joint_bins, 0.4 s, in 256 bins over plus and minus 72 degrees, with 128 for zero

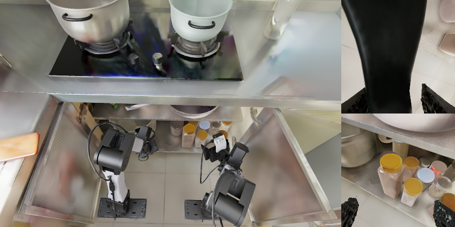R joints -28 78 17 18 -47 -34, 299 -214 315, 78 40 -48, 45 -89 -1, 85. L joints -14 109 39 -1 7 -42, 306 90 185, 27 -20 -94, 41 -86 31, 54. Camera -102 -16 1218, 54 0 -84, 2 -100 1

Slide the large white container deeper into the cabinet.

128 128 128 128 128 128 232 112 145 138 158 111 85 146
